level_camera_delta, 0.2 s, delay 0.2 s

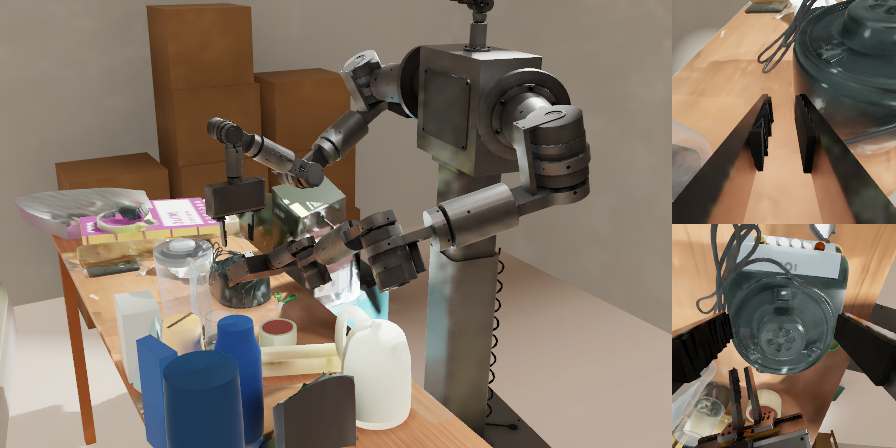R -276 738 1899, 0 100 -2, 82 1 58, 77. L -269 810 1772, -65 56 51, 69 15 71, 16. Camera 911, 0 34 94, 100 0 0

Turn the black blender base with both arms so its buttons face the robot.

R441493567481457505460 L574520492469525502501
